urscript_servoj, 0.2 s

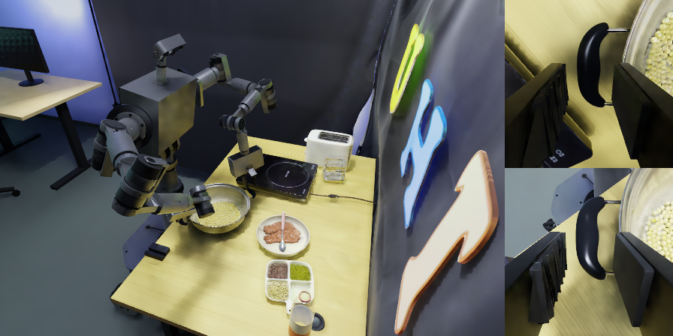R joints -7 28 -11 -112 118 53 -91, 151 -277 110, -50 32 -81, 62 78 -7, 33. L joints -20 93 5 -75 -91 79 -63, 331 -3 120, 12 5 -99, -62 -78 -11, 31. Camera 705 -1009 939, -28 78 -56, 94 34 0
servoj([-0.1187, 0.4889, -0.1893, -1.9572, 2.0615, 0.9256, -1.5924]) # right
rq_move(137) # right
servoj([-0.3509, 1.6230, 0.0890, -1.3074, -1.5907, 1.3727, -1.1029]) # left
rq_move(144) # left

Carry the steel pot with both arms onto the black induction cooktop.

servoj([-0.1335, 0.5101, -0.1969, -1.9575, 2.0440, 0.9017, -1.5787]) # right
rq_move(141) # right
servoj([-0.3352, 1.6234, 0.1013, -1.3060, -1.5785, 1.3579, -1.0985]) # left
rq_move(150) # left
